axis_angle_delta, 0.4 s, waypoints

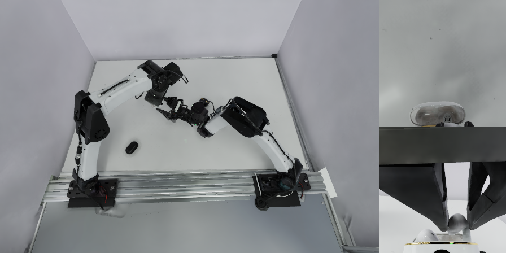R 342 113 133, 39 91 14, 88 -42 24, 54. L 358 136 169, 40 25 -88, 85 -45 26, 17. Camera -197 -12 876, 49 0 -87, -3 -100 -2

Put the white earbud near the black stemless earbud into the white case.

right position: 0.1 -0.1 0.0; rotation: 0.45 0.37 -0.81 0.4; gripper: 4.4
left position: -0.3 -0.7 -0.9; rotation: -0.75 0.66 0.12 2.0; gripper: 0.9
